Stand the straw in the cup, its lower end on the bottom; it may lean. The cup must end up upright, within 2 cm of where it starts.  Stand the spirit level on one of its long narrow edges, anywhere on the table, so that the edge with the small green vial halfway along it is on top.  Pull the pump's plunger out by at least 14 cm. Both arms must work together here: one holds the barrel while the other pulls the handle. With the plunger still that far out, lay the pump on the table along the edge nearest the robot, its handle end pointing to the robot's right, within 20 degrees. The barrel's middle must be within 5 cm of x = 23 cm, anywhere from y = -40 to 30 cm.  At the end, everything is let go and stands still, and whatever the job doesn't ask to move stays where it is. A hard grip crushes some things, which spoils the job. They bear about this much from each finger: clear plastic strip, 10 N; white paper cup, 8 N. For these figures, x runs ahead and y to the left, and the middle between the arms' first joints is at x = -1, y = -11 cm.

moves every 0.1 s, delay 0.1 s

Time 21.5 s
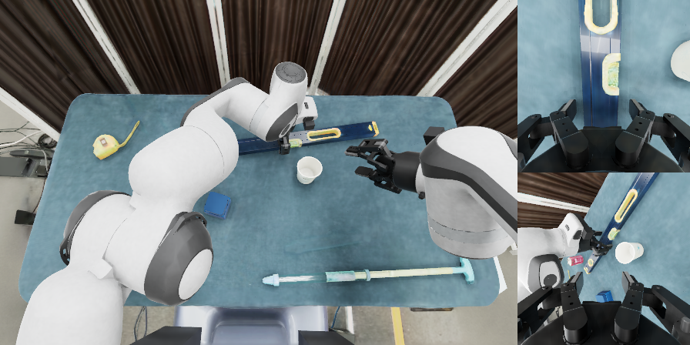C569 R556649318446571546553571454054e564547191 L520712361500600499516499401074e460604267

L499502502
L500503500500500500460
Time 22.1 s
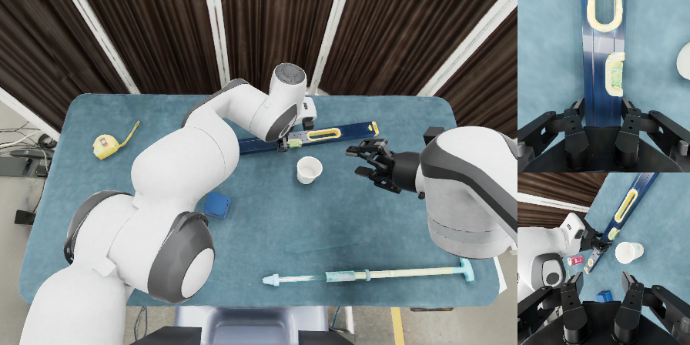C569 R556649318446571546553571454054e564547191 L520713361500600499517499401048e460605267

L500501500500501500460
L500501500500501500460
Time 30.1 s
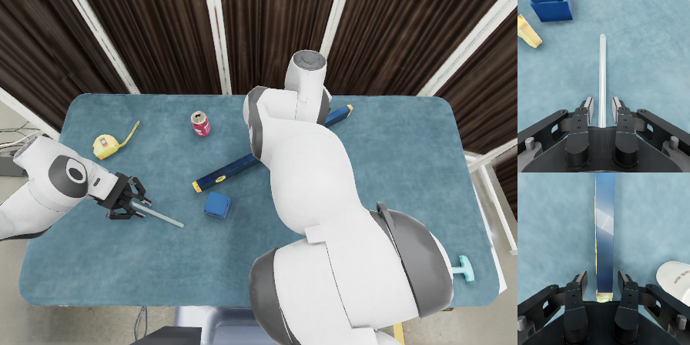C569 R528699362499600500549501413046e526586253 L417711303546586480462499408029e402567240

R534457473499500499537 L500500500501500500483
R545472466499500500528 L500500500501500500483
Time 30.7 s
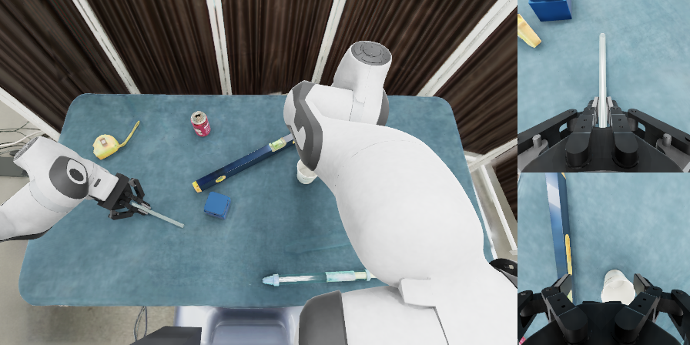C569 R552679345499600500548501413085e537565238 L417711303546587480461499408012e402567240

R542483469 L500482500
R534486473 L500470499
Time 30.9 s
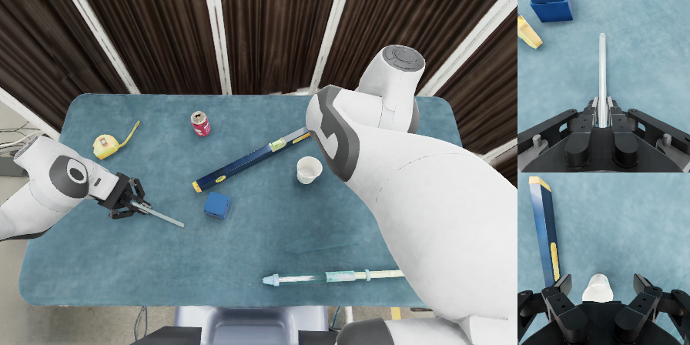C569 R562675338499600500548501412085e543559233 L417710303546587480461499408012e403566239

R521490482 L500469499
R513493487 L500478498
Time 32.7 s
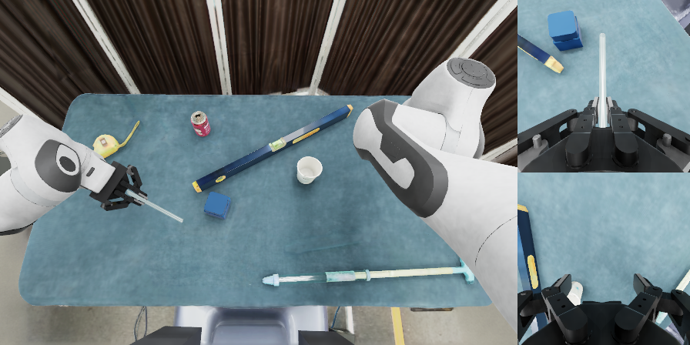C569 R581667324499600500548501412085e554552220 L424687305537592486453505412012e418554225

R542482470 L539455511511510509500
R542482470 L544464513511509509500
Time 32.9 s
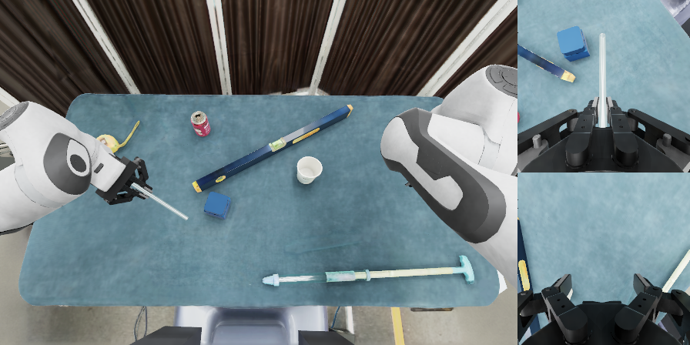C569 R590663317499600500548501412085e560550214 L431677307529595491445509417012e428550217

R542482470 L546468514511509509500
R536485474 L551474516512509509500
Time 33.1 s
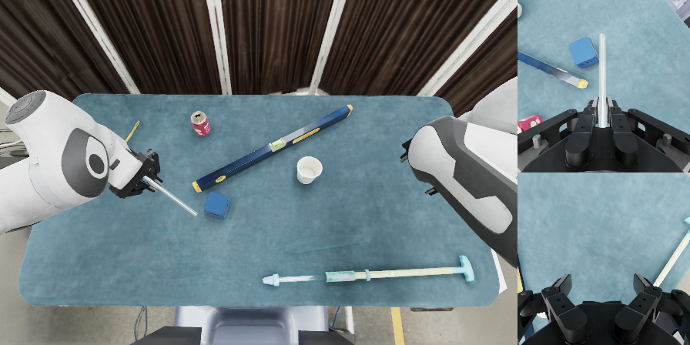C569 R598660311499600500548501412085e565548207 L440669310523597497439512422012e435548210

R530487479 L553479516512509509500
R518492487 L554487517512510510500
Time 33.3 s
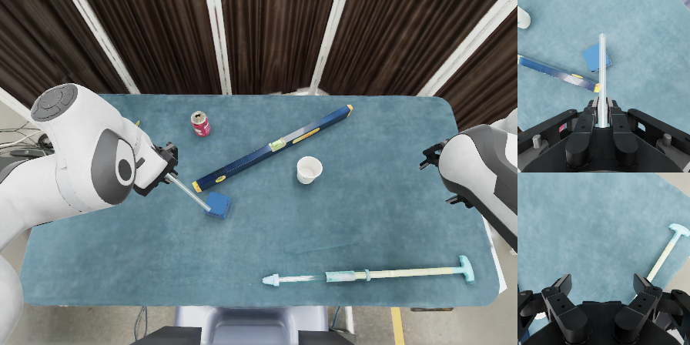C569 R606657306499600500548501412085e569548202 L451664313516599504433514427012e439547206

R513494492 L556491518511510510500
R505498497 L557493519511509510500
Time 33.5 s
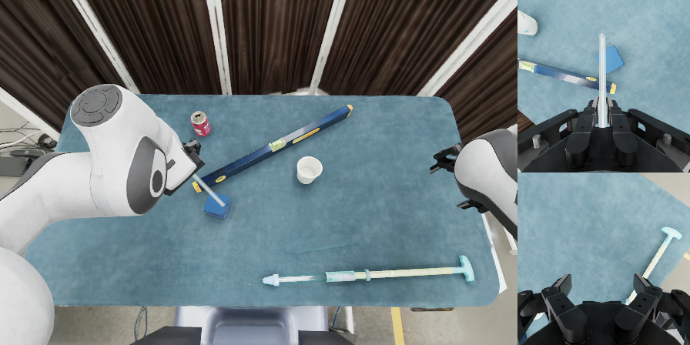C569 R610655303499600500548501412085e571548199 L463661316510599512426515434012e442548205

R502499499 L556493521511509509500
L557495520512509509500
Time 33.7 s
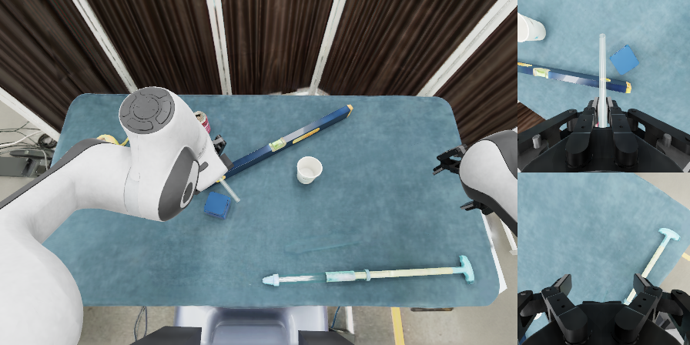C569 R610655302499600500548501412085e571548198 L475660320504598520420515441012e442548207

L557494520512509509500
L558494521512509509500
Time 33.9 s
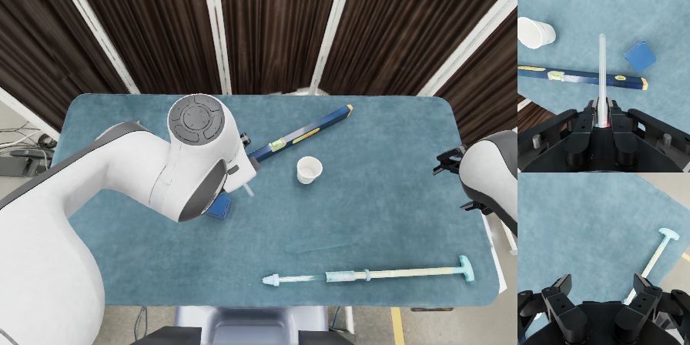C569 R610655302499600500548501412085e571548198 L487659323499596528415514449012e441549211

L557493522511509510500
L557494522511509510500
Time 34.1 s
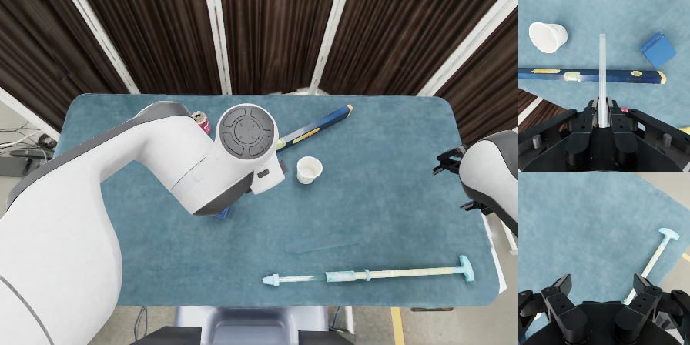C569 R610655302499600500548501413085e571548198 L499657327495593536411513457012e440550219

L558493521512509510500
L558498521513509509500
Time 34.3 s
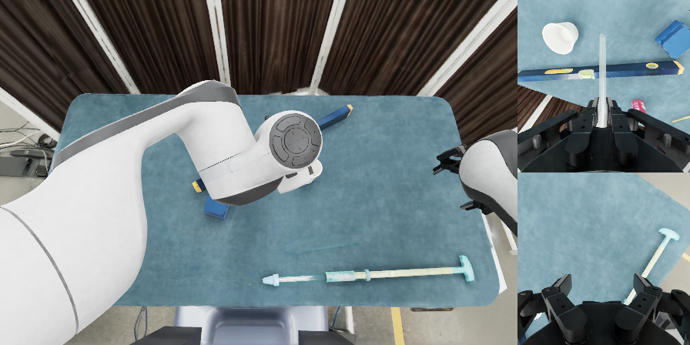C569 R610655303499600500548501413085e571548198 L510656331492589544407509464012e440554227

L557502521512509509500
L549507519510508508500
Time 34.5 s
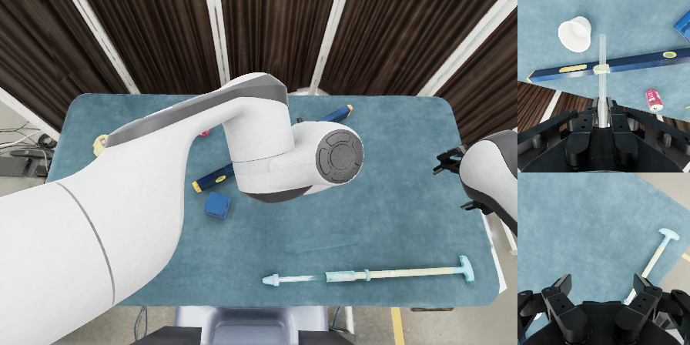C569 R611655303499600500549501413085e571548198 L522655334490585552404506472012e443558234

L541508517509506507500
L526506513507504505500
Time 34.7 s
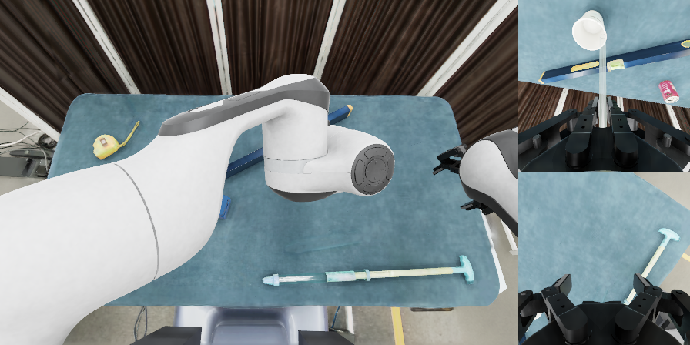C569 R610655303499600500549501413085e571548198 L532657337488580558403502478012e448563241

L518506508504502503500
L507503505
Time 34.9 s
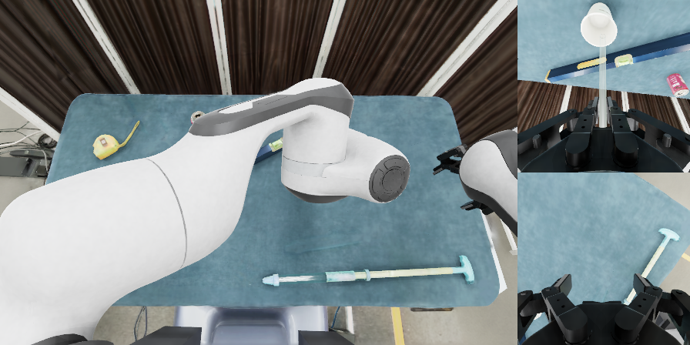C569 R611655303499600500549501413085e571548198 L537658339487577562402500480012e451566244

L502501503
hold
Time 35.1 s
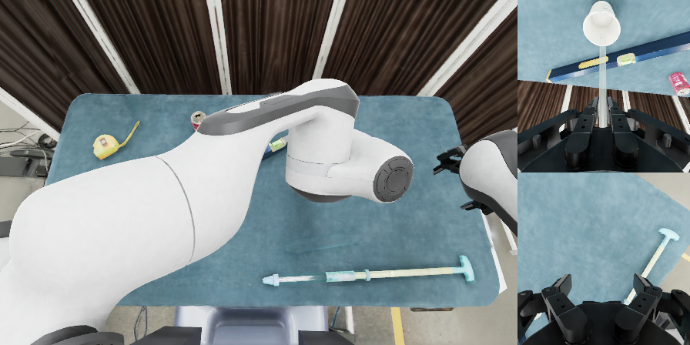C569 R610655303499600500549501413085e571548198 L538659340487577563402499481012e452567244

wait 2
L501511500
L501521499
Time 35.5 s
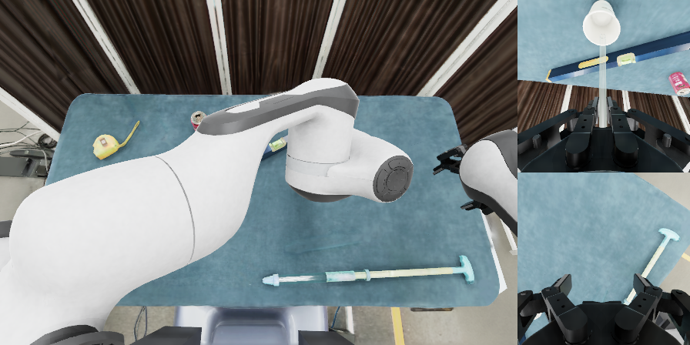C569 R611655303499600500549501413085e571548198 L538659340487577563402499481012e452567245

L503536497
L503541497
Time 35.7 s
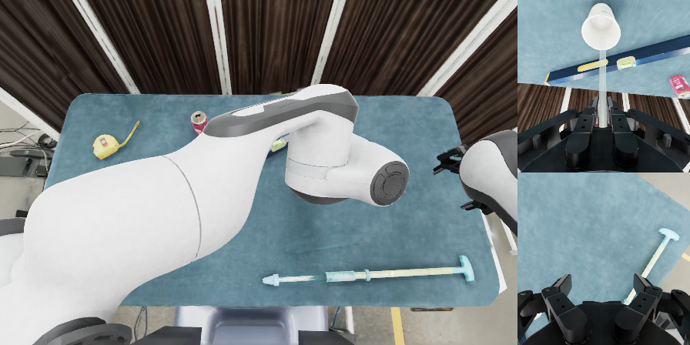C569 R611655303499600500549501413085e571548198 L538664339487577563402499481012e453568246

L503540497
L503536497501501499500
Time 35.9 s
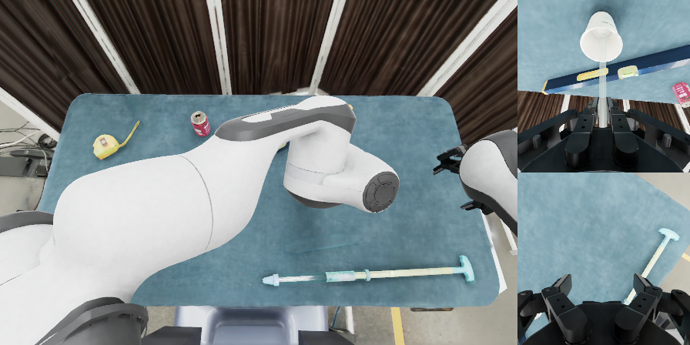C569 R611655303499600500549501413085e571548198 L539673339487577562402499481012e454571249

L502524499
L501515500
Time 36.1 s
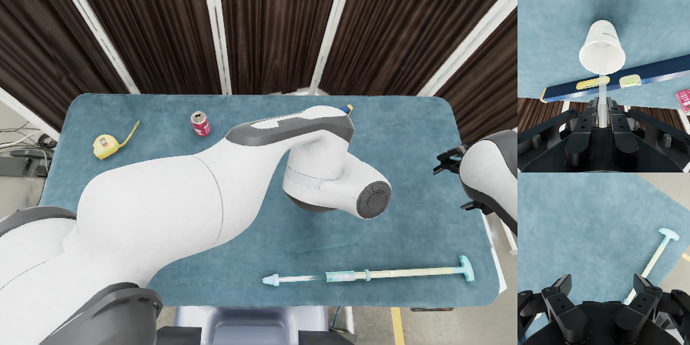C569 R611655303499600500549501413085e571548198 L539680338487577563402499481012e456574251

L501506501
L502505500
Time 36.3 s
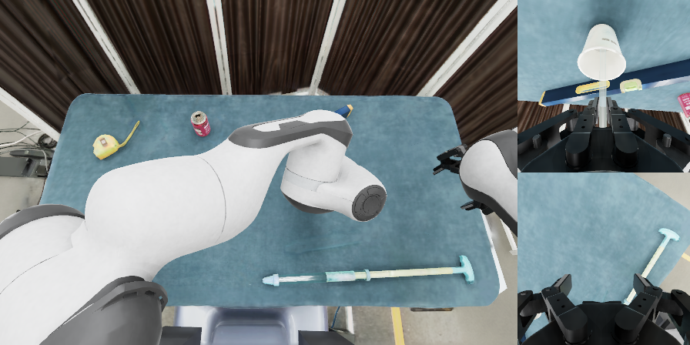C569 R611655303499600500549501413085e571548198 L539682338488577563402500481012e456575251

L502504500
L501502501
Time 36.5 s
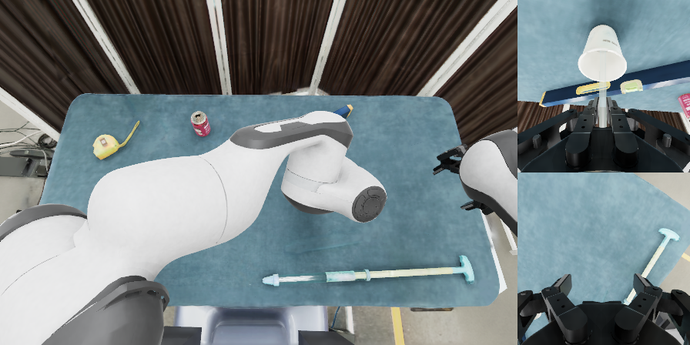C569 R611655303499600500549501413085e571548198 L539683338488577563402500481012e457575251

hold
hold
